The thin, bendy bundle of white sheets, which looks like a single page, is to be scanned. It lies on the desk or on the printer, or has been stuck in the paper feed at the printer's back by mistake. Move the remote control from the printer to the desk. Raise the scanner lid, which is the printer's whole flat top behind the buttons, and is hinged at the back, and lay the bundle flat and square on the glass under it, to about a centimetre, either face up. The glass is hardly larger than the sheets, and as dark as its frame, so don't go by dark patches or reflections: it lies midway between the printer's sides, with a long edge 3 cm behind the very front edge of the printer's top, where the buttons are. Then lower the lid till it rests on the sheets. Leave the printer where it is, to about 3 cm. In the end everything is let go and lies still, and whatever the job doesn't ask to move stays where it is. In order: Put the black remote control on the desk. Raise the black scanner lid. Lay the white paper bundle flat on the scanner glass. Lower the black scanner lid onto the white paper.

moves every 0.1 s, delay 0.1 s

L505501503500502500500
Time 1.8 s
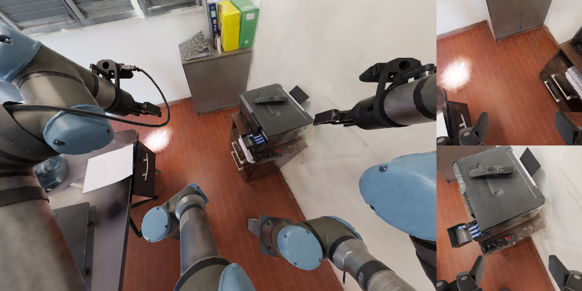C561 R584582313505588548599500489087 L426584333507589546599499488087

L510501505500504500500
L524502513500509500500
L534503518500513500500
L551504527500519501500
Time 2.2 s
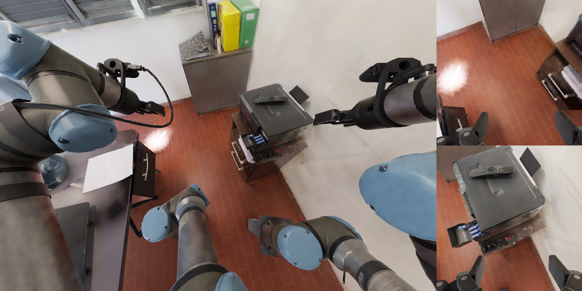C561 R584582313505588548599500489087 L432584336510589545598499481087

L558505530500522501500
L566506534500525501500
L565506534500525500500
L567506534500525500500
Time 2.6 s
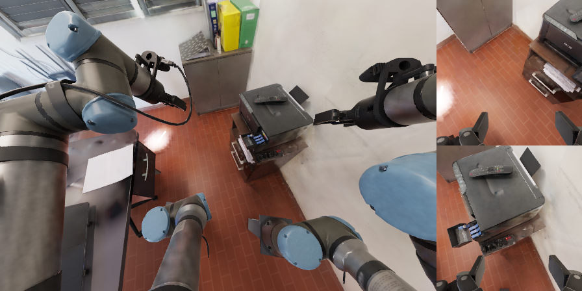C561 R584582313505588548599500489087 L453586347521589540589499454087

L566506534500524501500
L567508534500524501500
L566509534500524501500
L566511534500523500500
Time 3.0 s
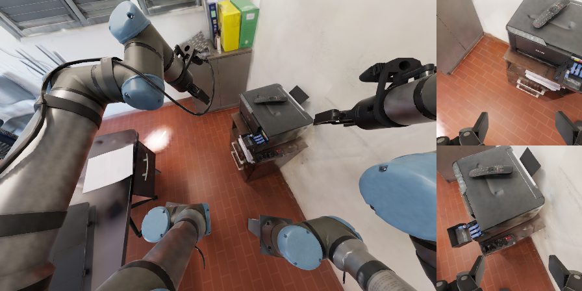C561 R584582313505588548599500489087 L478589359532589532570500429087

L565512534500522500500
L566513534500520500500
L565514533500520501500
L565516533500519501500
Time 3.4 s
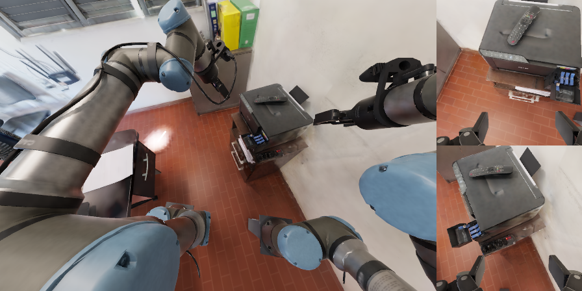C561 R584582313505588548599500489087 L502594372539589522548500413087

L565517533500519500500
L565519533500517500493
L564520532500517500493
L564521532499516501492
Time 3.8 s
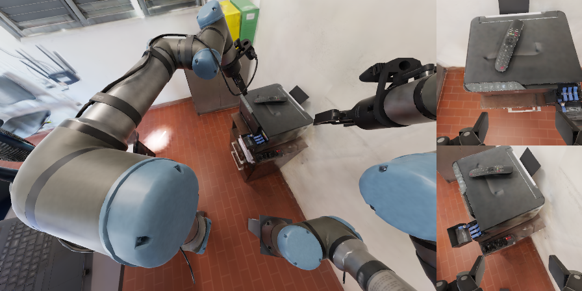C561 R584582313505588548599500489087 L525600384543590512527501404084

L564521532499517500500
L564521532500516500500
L563522532500516500500
L557527526500513501500
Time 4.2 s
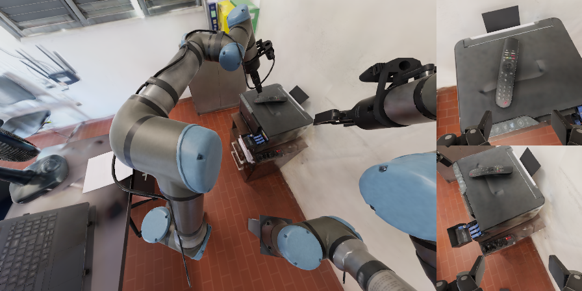C561 R584582313505588548599500489087 L549607396544590503506500400079

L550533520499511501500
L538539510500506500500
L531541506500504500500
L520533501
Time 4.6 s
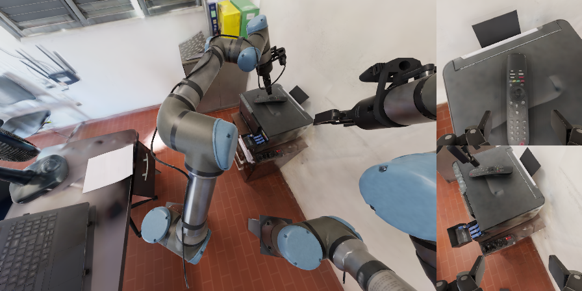C561 R584582313505588548599500489087 L566619403543590498494500400079

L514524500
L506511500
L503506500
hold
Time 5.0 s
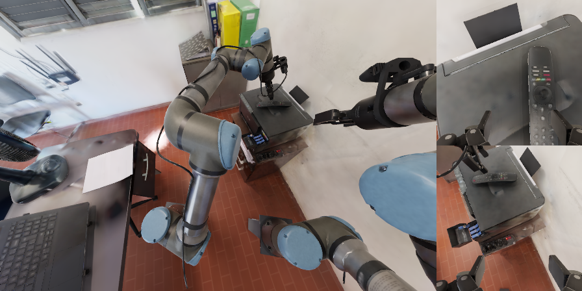C561 R584582313505588548599500489087 L570627403543590497493500400079

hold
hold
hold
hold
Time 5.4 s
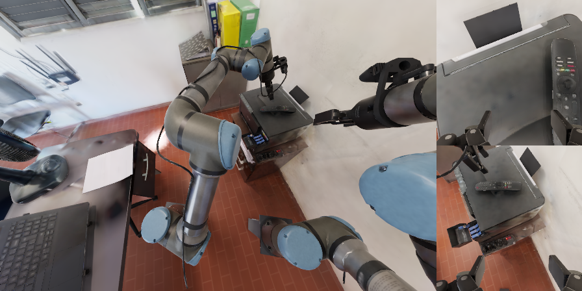C561 R584582313505588548599500489087 L570627403543590497493500400079

hold
L502500493
L504500487500501500500
L509499472500504500500
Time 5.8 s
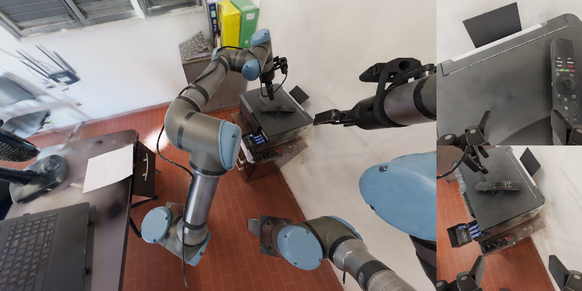C561 R584582313505588548599500489087 L571627401543590497493500400079

L513497462500506500500
L516498456500507500500
L516499458500506499500
L514506471501504499500
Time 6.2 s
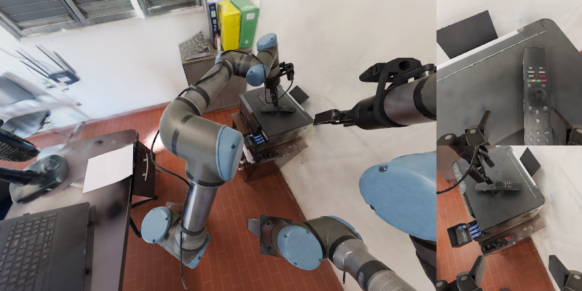C561 R584582313505588548599500489087 L575628388542590493486499401079

L512511483
L511517494
L510519497
L509520498
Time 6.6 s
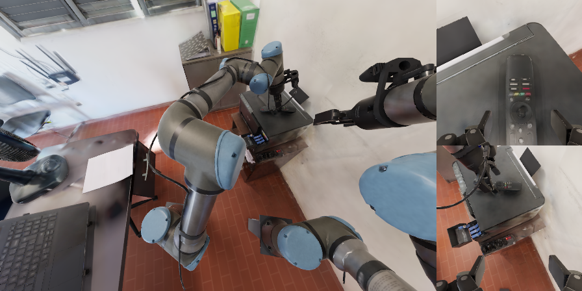C561 R584582313505588548599500489087 L580632382543590493484500401079

L507517499
L504510499500500500460
L501505500500500500460
L500501500500500500460
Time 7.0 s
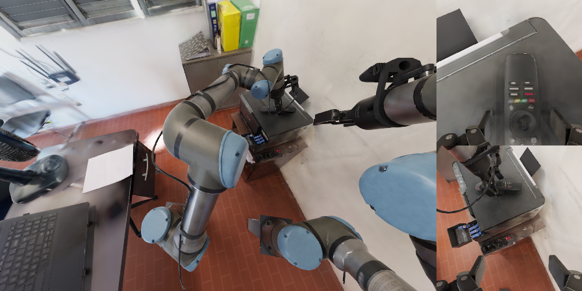C561 R584582313505588548599500489087 L582637382543590493484500401070

L500501500500500500460
L500500500500500500460
L500500500500500500460
L500500500500500500460
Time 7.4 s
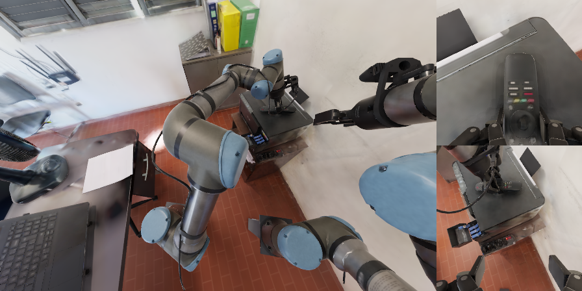C561 R584582313505588548599500489087 L582637382543590493484500401044

L500500500500500500460
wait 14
L498494500
L496488500
L487472501500499500490
L480459504500498500490
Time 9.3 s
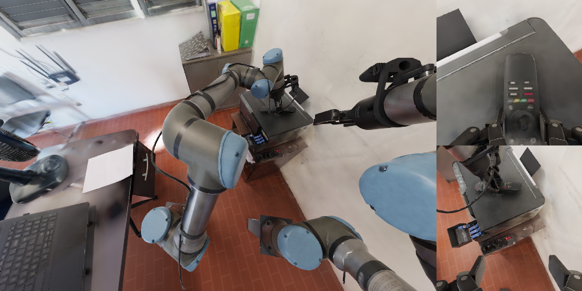C561 R584582313505588548599500489087 L581635381543590493484500401044

L467459505500492500490
L458468505500488500490
L442481505501480500490
L433489505501476500490
